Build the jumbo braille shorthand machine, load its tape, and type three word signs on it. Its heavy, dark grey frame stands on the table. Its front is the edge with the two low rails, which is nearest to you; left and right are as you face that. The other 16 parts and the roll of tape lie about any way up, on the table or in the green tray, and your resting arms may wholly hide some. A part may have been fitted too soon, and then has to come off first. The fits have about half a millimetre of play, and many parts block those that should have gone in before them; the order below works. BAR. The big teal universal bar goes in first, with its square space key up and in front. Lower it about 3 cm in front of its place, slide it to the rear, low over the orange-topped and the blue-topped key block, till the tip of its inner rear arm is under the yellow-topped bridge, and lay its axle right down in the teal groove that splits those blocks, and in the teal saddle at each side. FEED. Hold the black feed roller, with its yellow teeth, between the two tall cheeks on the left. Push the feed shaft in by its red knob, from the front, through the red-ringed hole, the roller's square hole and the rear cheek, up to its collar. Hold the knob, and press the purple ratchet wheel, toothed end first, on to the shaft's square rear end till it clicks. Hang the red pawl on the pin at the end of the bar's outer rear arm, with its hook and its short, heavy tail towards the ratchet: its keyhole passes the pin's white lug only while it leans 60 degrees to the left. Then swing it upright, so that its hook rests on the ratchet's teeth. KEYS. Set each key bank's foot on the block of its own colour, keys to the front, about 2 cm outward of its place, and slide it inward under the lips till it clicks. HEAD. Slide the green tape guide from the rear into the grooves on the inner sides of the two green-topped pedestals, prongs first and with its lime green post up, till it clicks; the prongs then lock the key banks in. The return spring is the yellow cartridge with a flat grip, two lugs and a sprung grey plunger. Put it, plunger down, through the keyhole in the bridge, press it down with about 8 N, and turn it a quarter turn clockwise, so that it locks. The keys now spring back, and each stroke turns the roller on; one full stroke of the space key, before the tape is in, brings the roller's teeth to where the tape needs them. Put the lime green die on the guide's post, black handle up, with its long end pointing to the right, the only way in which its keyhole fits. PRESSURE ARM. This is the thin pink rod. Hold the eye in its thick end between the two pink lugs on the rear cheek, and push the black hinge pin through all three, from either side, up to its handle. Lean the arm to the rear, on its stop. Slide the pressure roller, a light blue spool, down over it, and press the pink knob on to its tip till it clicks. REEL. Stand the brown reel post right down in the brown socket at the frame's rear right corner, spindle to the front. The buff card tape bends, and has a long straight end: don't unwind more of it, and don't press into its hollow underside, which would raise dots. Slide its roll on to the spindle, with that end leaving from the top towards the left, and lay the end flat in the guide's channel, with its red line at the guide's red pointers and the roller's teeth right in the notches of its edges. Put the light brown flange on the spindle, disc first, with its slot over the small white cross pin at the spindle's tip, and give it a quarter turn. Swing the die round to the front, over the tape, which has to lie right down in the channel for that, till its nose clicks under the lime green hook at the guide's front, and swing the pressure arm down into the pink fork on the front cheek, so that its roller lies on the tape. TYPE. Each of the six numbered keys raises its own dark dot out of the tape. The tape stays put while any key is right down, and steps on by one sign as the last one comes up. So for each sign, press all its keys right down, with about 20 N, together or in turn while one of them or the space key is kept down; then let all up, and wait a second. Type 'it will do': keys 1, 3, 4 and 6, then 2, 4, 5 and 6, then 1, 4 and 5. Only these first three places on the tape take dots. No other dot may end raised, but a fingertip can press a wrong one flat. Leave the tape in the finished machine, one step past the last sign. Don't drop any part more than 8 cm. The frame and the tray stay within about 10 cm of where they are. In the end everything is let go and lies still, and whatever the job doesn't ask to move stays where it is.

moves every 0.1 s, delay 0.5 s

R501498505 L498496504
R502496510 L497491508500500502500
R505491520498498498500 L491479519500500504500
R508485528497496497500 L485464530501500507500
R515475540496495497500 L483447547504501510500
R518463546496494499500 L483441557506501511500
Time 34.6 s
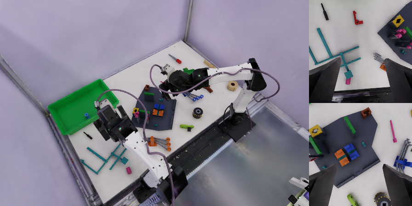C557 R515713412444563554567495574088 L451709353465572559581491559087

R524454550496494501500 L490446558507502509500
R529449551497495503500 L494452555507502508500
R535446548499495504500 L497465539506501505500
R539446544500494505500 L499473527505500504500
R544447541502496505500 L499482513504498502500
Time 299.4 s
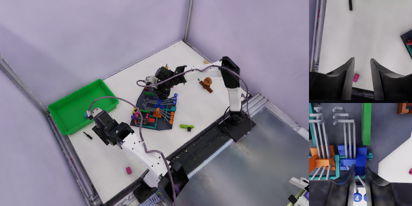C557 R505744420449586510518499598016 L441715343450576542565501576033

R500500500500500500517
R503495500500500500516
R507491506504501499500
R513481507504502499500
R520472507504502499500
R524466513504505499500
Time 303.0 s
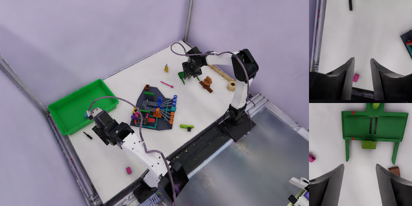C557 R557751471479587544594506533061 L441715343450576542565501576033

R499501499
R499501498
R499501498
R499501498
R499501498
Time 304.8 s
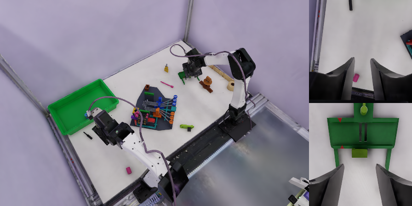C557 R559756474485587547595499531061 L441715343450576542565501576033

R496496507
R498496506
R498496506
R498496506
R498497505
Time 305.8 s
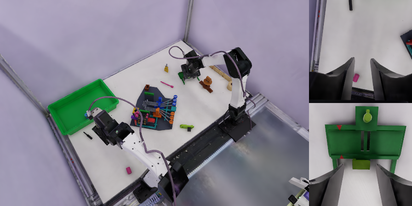C557 R558761477484587547595500532061 L441715343450576542565501576033

hold
hold
hold
R500500500500500500460
R500500500500500500460
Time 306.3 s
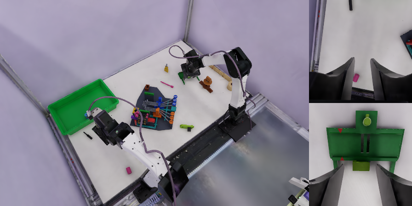C557 R557760478483586548595500533061 L441715343450576542565501576033

R500500500500500500460
R500500500500500500472
R500500500500500500472
R500500500500500500472
hold
hold
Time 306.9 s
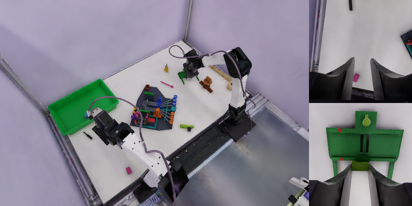C557 R557760478483586548595500533029 L441715343450576542565501576033

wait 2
R500494499 L500497501
R499488498 L500494502
R497481498500499500490 L498492513500504506500
R495474499 L496492523499507512500
R488466496499495499490 L494488543501512523500
R480460492498492498490 L492484559503515533500
R466448485498487498490 L505487569506516536500
R456441479497483498490 L517487573510517536500
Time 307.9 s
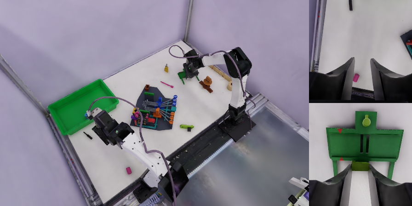C557 R557760478483586548595500533029 L441715343449576542565502576033

R447442471498479498490 L533483571515516533500
R443449466498477499490 L542479566519515531500
R442465457498476498490 L552478555523512526500
R442476451498475497490 L559479547526511523500
R442483446499474498490 L565488534526510516500
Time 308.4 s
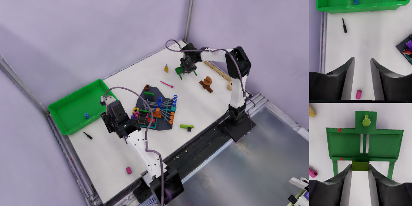C557 R549747479480586547592500539029 L444712361441560554577519561033

R441483445501474499490 L569496525526511512500
R442484442502474501490 L564513512523510507500
R442484441502474501490 L557526502521509503500
R445489437502474501490 L539534492516506501500
R448492434501474500490 L527534486513504500500
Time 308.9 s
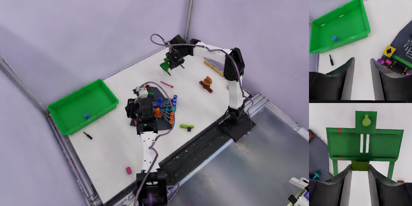C557 R526727471465583544580502561029 L464711383445533577583535545033

R453499431501476499490 L514519486512502499500
R457504430500477498490 L508508487511501498500
R465512437499480496490 L504497493510500498500
R472518444499482495490 L502493496507499498500
R481522456499486494490 L501496498504499499500
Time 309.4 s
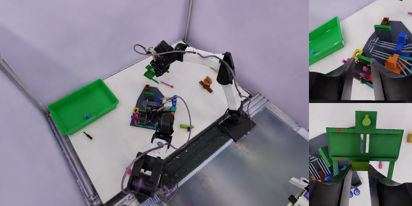C557 R499720447449580531553501585029 L491724388460512591587537533033

R488523464499489493490 L501500497
R492519471499491494490 L501501497
R493515474499492495490 L502502498
R496511477499493496490 L501503498
R497509479499494496490 L501504498
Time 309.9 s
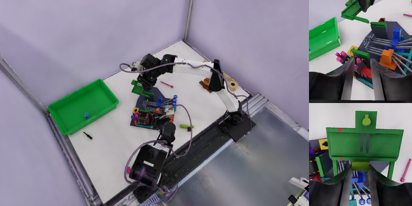C557 R483724423444581516529500596029 L493728385461504592587533535033

R498509481499494497490 L500504498
R499509484499495497490 L500503499
R501508487500496498490
R501507490500497499490
R502506491
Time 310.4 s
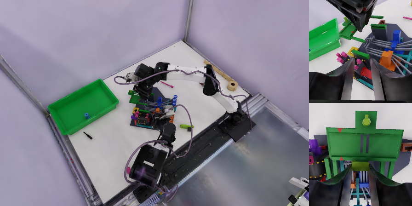C557 R479731415448585511520500598029 L494727384461503592588532536033

R502505492
R501501492
R499497493
R499496493
R499497493
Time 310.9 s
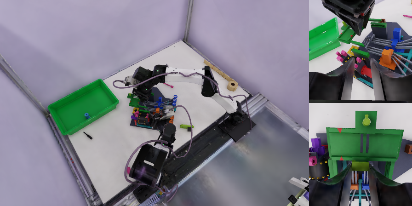C557 R478734412449586509517500599029 L494728384461503592587533536033

R500497493
R501496495
R501494498
R500491500
R500491500
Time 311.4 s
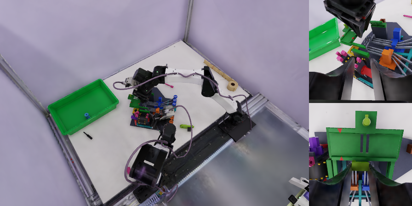C557 R478736411450586509516500599029 L494728384461503592587533536033

R500491500
R500492500
R500493500
R500497501
hold
R500504501
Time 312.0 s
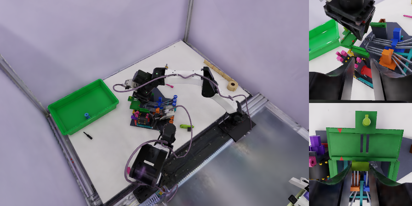C557 R479738410451587508515499599029 L494728384461503592587533536033

R500504501
R500504501
R500504501
R500504501
R500504501
